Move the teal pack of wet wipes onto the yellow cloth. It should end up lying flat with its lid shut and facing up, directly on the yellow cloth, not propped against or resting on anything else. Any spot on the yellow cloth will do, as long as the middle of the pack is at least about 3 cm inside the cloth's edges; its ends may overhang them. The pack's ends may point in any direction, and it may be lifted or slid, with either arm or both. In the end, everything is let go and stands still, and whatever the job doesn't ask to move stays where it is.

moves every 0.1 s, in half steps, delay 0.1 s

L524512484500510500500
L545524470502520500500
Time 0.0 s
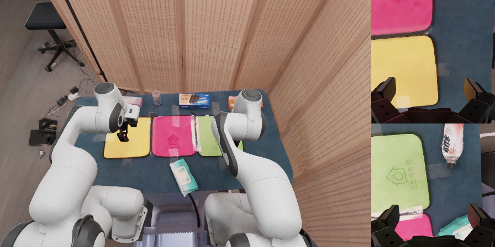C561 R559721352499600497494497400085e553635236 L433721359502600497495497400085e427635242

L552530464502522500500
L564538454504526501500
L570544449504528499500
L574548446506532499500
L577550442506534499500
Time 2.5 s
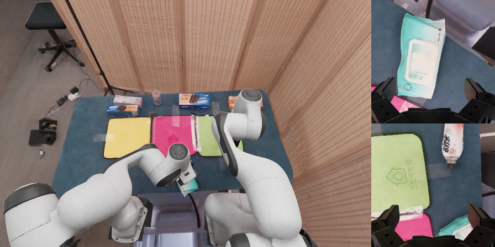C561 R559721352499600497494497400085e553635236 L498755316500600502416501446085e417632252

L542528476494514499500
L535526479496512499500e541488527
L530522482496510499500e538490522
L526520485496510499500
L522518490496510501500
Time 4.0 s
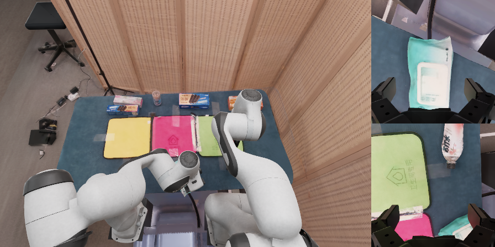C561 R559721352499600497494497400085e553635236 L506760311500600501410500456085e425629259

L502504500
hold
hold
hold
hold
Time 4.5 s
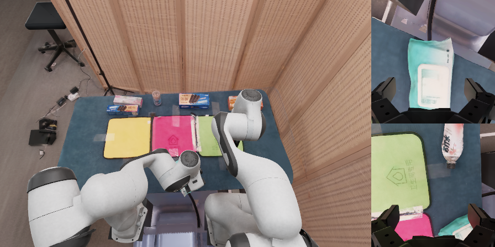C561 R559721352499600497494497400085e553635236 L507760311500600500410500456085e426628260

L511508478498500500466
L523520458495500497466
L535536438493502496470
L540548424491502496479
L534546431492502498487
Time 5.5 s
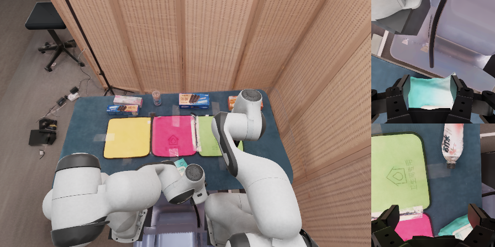C561 R559721352499600497494497400085e553635236 L515774296504600495408501460051e439628271

L514570472490496500500
L508566481492496500500
L506558491
L501554506
L496552518
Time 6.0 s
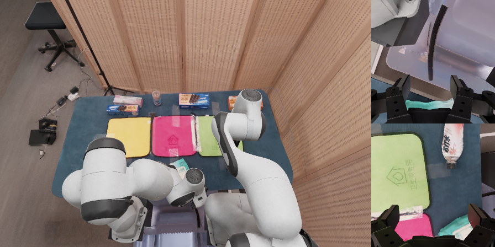C561 R559721352499600497494497400085e553635236 L516785293505599491409501460051e451630283

L487540532
L484528540
L480516547
L479508551
L479504553504502501500
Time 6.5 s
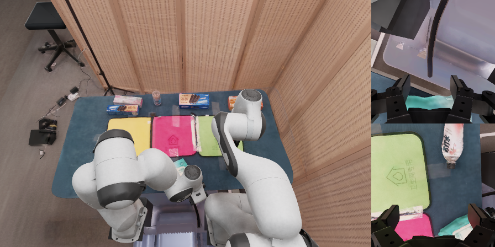C561 R559721352499600497494497400085e553635236 L514789299505599490410500457051e456632290

L477504552
L477504552505498503500
L477504554505494503500
L476502558505490505500
L478502557507486506500
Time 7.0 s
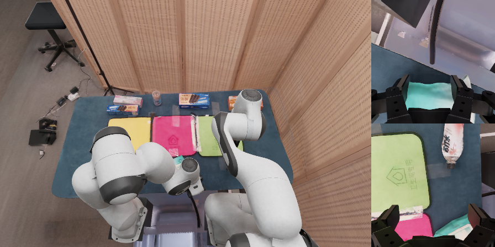C561 R559721352499600497494497400085e553635236 L510790309504600492410501456051e454632293

L475500564507484506500
L473500570509480506500
L468498579509478508500
L462498584509474508500
L467498571507478507500
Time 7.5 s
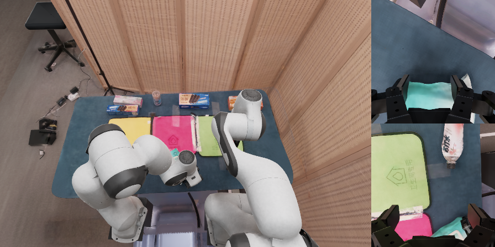C561 R559721352499600497494497400085e553635236 L506790323503600498416501446051e453632295

L463498570505478507500
L461498570503478507500
L460500567501478506500
L452500574499476506500
L445502579499476506500
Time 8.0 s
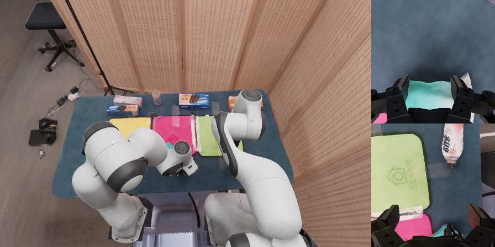C561 R559721352499600497494497400085e553635236 L500789336503600501424502435051e451632298

L446502575499478506500
L442502576497478505500
L438502575497478505500
L441502570497480505500
L437504571497478505500
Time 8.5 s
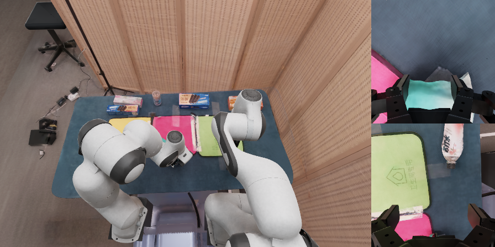C561 R559721352499600497494497400085e553635236 L490789350502600502435502424051e449633303

L433504570495478505500
L436504563495480503500
L432504564495480503500
L428502563495478503500
L433502558495480503500
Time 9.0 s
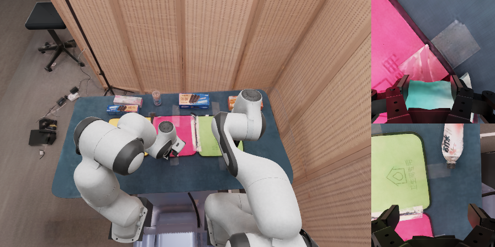C561 R559721352499600497494497400085e553635236 L479789363502600502446502416051e446634307

L429502557495478503500
L425502556495478503500
L428504553495480503500
L422504552495478503500
L420504551495478503500
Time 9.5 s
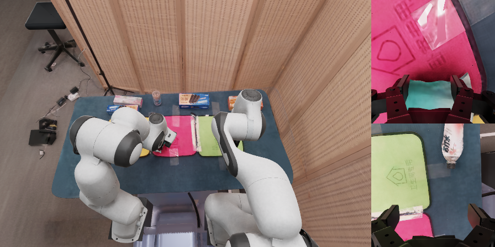C561 R559721352499600497494497400085e553635236 L466789374501600502458502409051e443635311

L423502546495480503500
L419502545495478503500
L417502544495478503500
L422502541496480501500
L417502538494480501500
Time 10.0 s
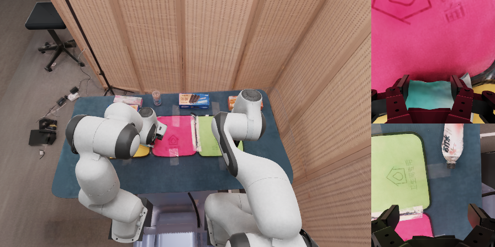C561 R559721352499600497494497400085e553635236 L452789382501600502472502404051e440636314

L413502537494478501500
L433502527494484501500
L442500523496486501500
L449500518496488501500
L471500510496490501500
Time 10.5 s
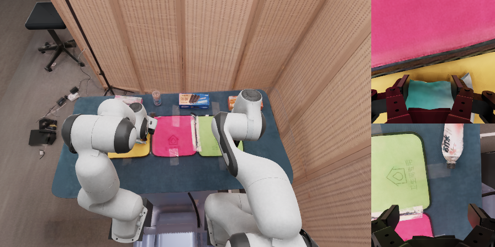C561 R559721352499600497494497400085e553635236 L440789388501600502483502402051e437637317

L489500506496492501500
L525480497494496501500
L557462491494496501500
L557418491496496501534
L545378489498498502534
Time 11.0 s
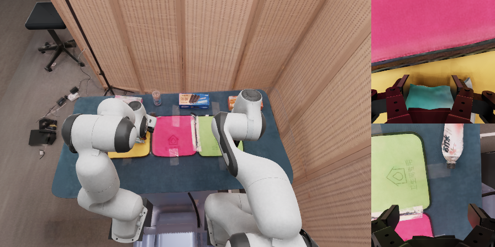C561 R559721352499600497494497400085e553635236 L443787389501600501485501401054e436636314

L521344488498498502531
L501328486498496502522
L491332482498496502514
L492344480497496504506
L495394476
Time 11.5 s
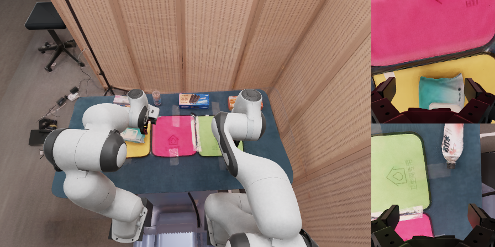C561 R559721352499600497494497400085e553635236 L446761391502600501484501401085e432629299

L494438478
L494474478497496504500
L494492480497496505500
L494498480495498505500
L494498480495498505500
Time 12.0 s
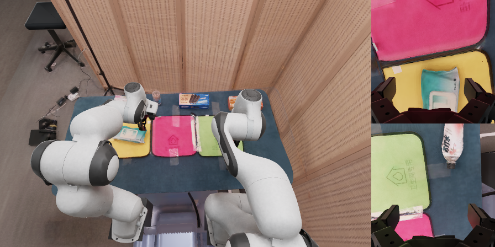C561 R559721352499600497494497400085e553635236 L446754390501600501485501401085e430628291

L495496483
L498494487
L500492492
L501494494
L501496496
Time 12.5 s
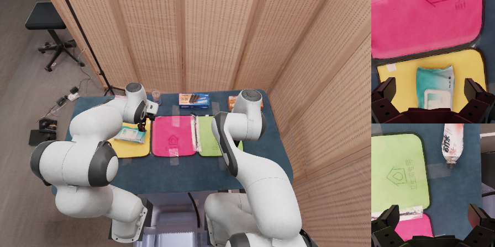C561 R559721352499600497494497400085e553635236 L446754388500600499486499401085e429627290

hold
hold
hold
hold
hold
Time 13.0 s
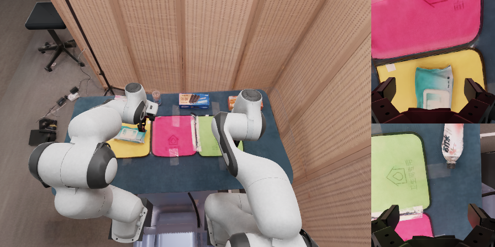C561 R559721352499600497494497400085e553635236 L446753388500600499486499401085e429627289

hold
hold
hold
hold
hold
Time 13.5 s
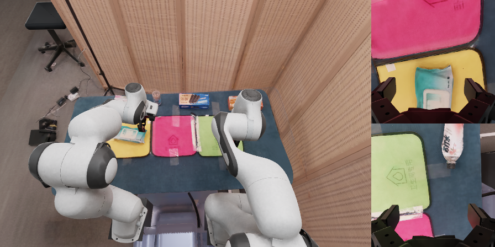C561 R559721352499600497494497400085e553635236 L446753388500600499486499401085e429627289

hold
hold
hold
hold
hold
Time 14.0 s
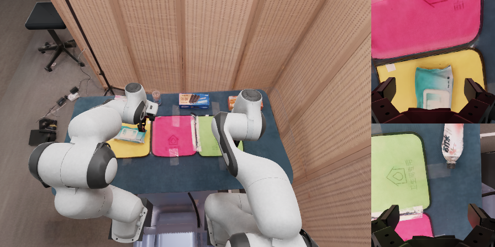C561 R559721352499600497494497400085e553635236 L446753388500600499486499401085e429627289

done
